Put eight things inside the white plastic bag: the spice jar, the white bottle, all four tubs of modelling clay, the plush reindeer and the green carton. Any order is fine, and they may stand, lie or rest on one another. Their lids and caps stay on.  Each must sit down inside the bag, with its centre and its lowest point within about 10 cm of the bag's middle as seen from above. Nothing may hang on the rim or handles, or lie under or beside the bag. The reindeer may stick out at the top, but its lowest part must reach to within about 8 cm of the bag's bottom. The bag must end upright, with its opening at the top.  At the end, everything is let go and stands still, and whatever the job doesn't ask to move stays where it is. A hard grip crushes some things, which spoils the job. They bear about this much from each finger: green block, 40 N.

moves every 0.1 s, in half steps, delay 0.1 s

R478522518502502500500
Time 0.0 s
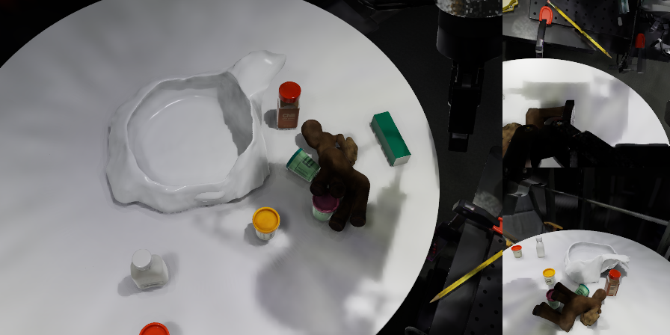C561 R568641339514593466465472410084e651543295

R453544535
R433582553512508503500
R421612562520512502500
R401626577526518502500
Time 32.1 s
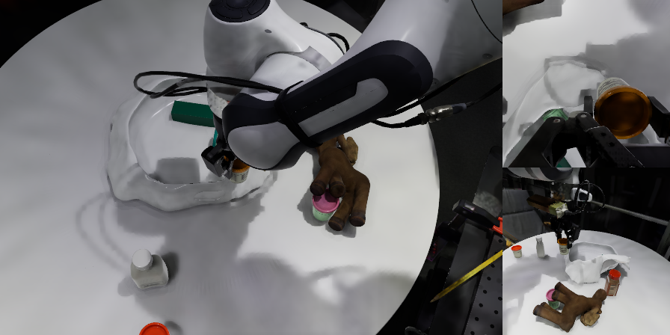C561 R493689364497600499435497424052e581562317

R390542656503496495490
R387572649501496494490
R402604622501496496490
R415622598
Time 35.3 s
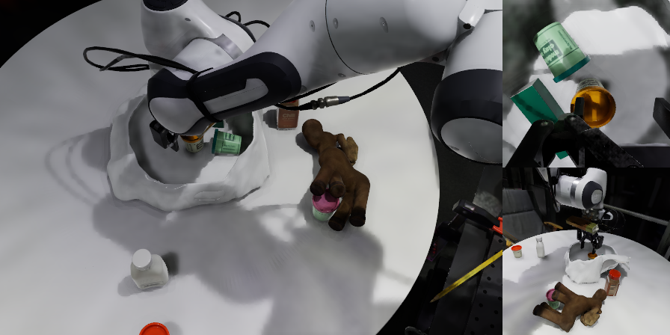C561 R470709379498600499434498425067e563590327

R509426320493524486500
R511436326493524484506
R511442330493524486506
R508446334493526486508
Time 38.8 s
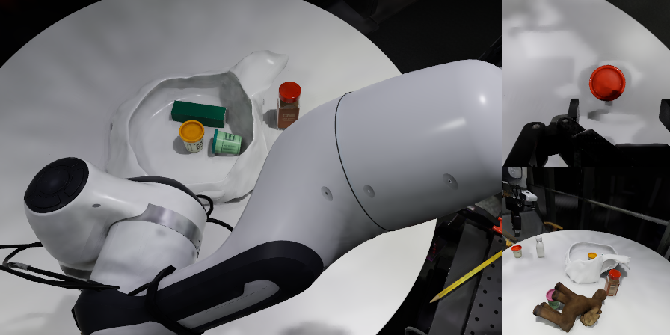C561 R462702294510598485413501450076e561582296

R487612487
R479610483
R475600482499500506500
R473578484499500506500
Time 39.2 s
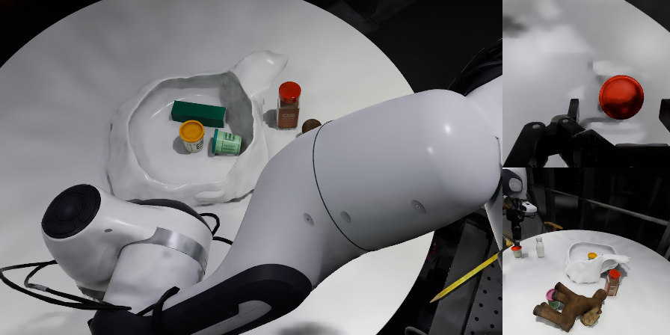C561 R464715293512598487414504450076e559587296

R472562488496500507500
R480542489496502507460
R490530492496502507460
R490522492496502507460
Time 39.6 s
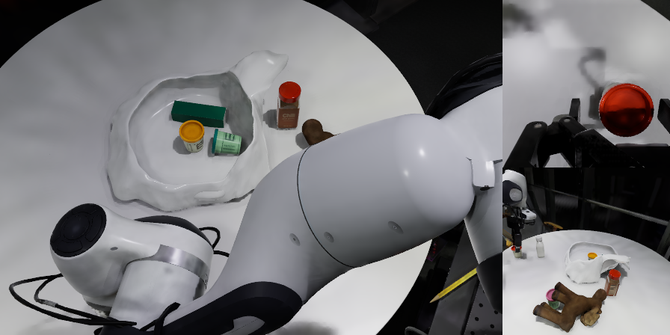C561 R464721292512598487414504449065e557591295

R490518492496502507460
R490518492496502507460
R490518492496502507460
R490518492496502507460
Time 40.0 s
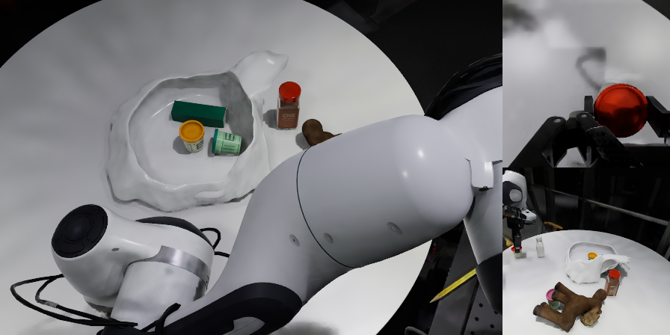C561 R464721292512598487414504450051e557591295

R492518492496502507460
R493518494497500505490
R497518495
R499518496
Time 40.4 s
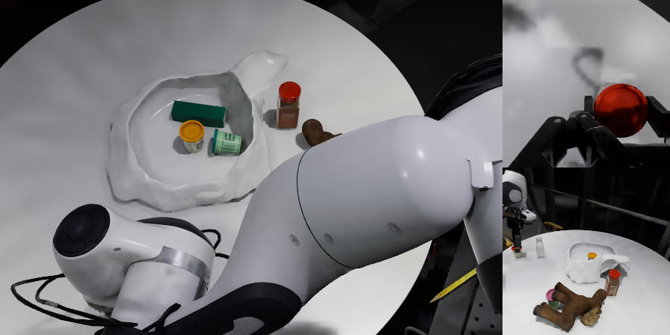C561 R463721292510599486413502450051e557591295

R499518496
R509486496
R519454496
R523404507
R522354519
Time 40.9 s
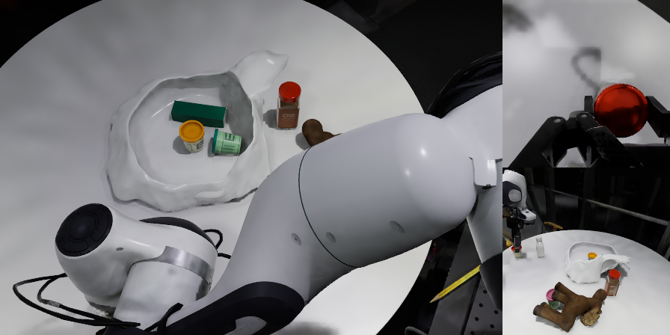C561 R464719292509599486413501451051e559587296

R531328556
R546322588
R563348624
R572374649499496496490
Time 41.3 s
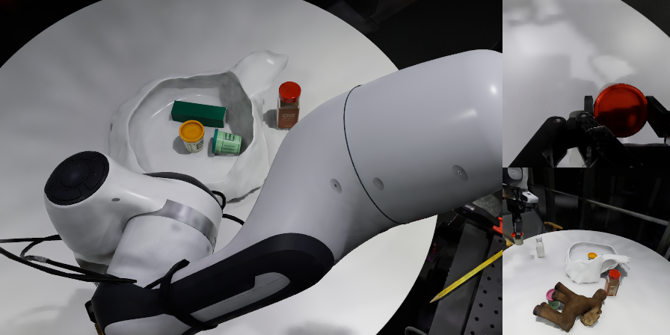C561 R465695302506599485413498452051e566575299

R577410664499496496490
R575434670501494494490
R560464675501494494490
R543484679501494494490
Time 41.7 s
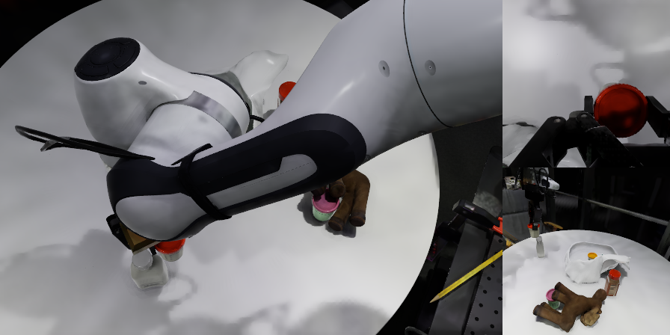C561 R473684328507599485412498452051e572568307

R536510680501494496490
R530528683501494496490
R526558672501494496490
R522582660501494496490
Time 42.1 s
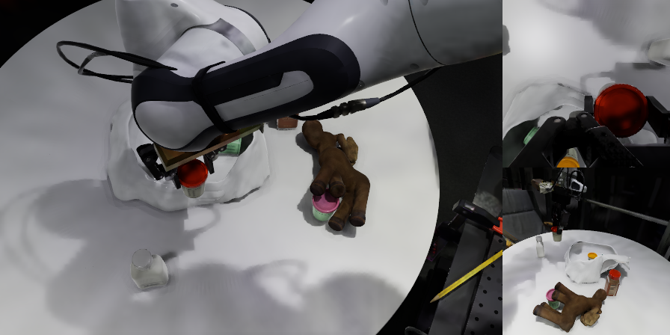C561 R480687355507599485412499452051e572570316

R514604630499494496490
R503616607500494498490
R488618575
R478616555
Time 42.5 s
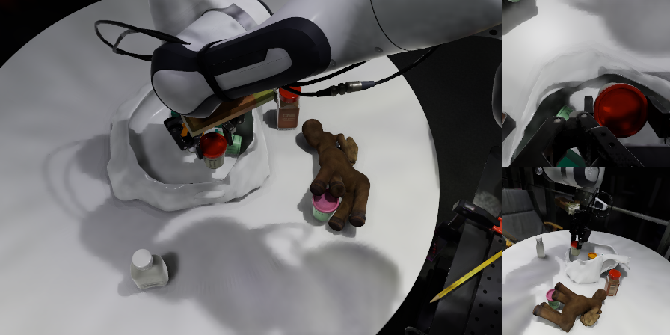C561 R486703372510598485413501451051e568579324

R473602537
R471588528
R477562522
R484542517
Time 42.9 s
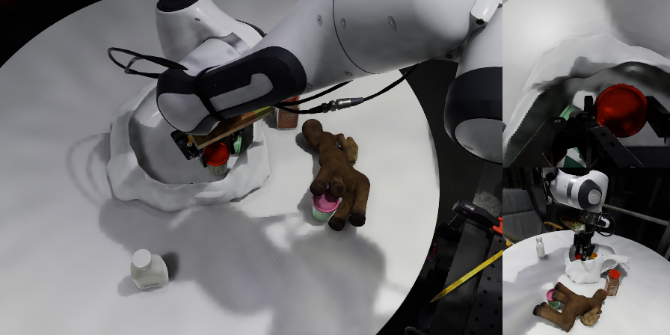C561 R486716375510598486413502451051e564588327

R489526512
R492518507
R490510506
R491508504
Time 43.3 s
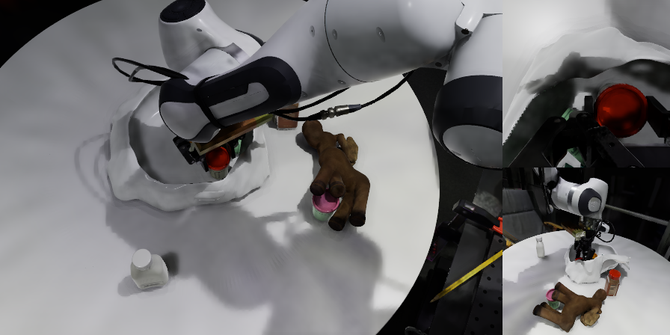C561 R486720376510598486413502451051e563591328

R491508504
R491508504
R493508505
R493508505
R493508505
R493508505
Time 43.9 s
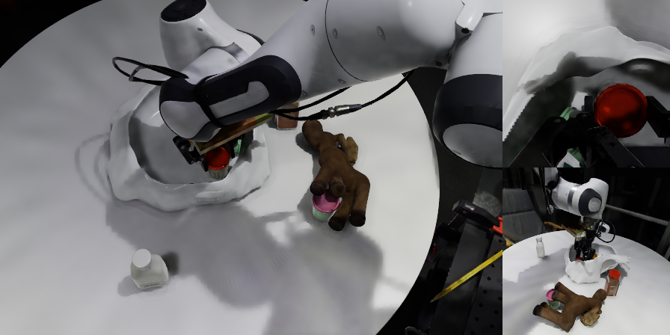C561 R486720376510598485413501450051e563591328

R493508505
R493508505
R493508503
R495508503
R495508503
R495506503500500500515
R495506503500500500515
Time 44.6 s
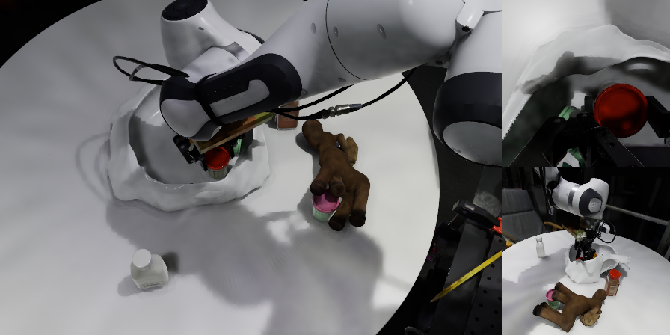C561 R486720376509599485413500450051e563591329

R495504503500500500515
R495500503500500500509
R499468504
R501438504
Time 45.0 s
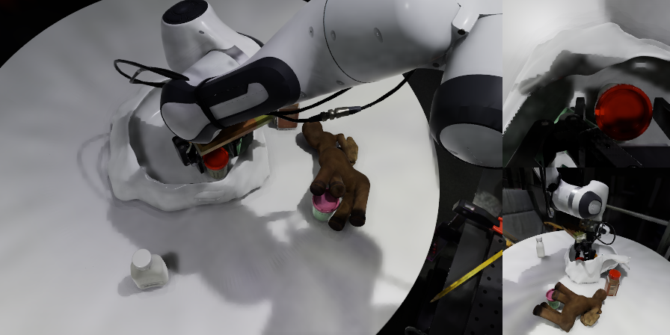C561 R485722377509599486413500450066e563591329

R506394511505496503500
R515356518511490506500
R543330528522484511500
R575320533531478515500
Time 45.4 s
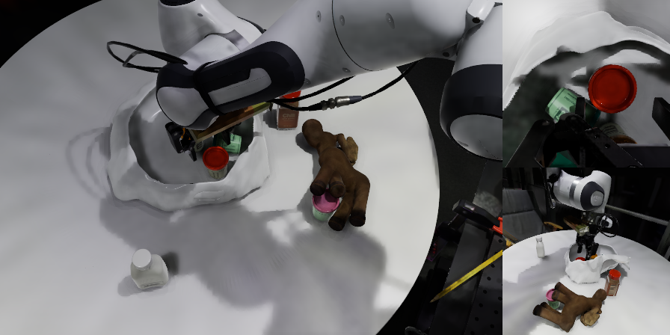C561 R482709381503599490415497447066e567584327

R615336534537474518506
R647356528536472520506
R674388526534472522508
R691414524534472524500
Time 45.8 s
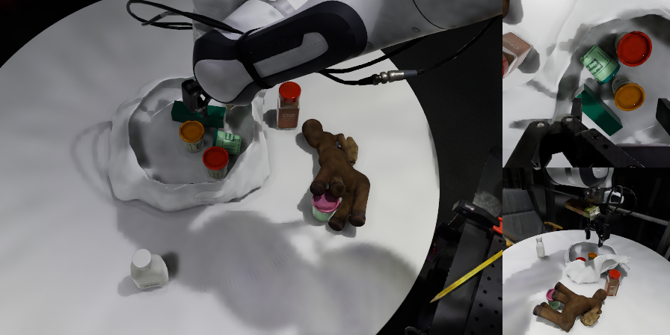C561 R493689392490599510423499437072e579566323

R691444517530474523500
R681466513527474524500
R653492511522476521500
R625512511516480520500
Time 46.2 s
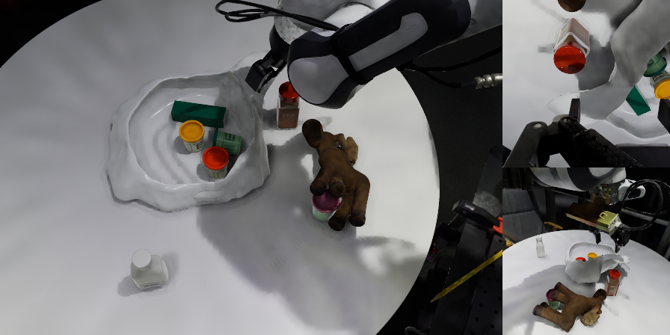C561 R516685401475594524431500428074e594555323

R584522508512484513500
R551526511508488508500
R524514503505492503500
R507506497
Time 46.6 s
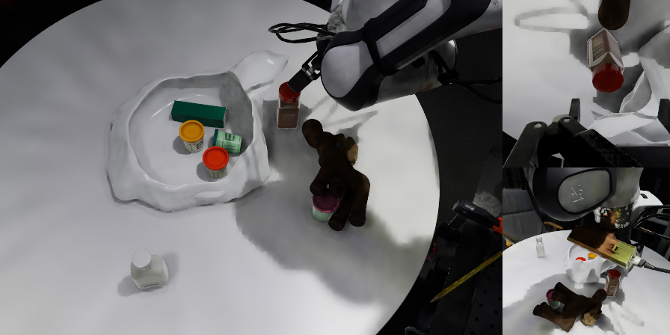C561 R527689404468591527435500424074e600554328

R500498492
R496494489
R498492491
R502492492
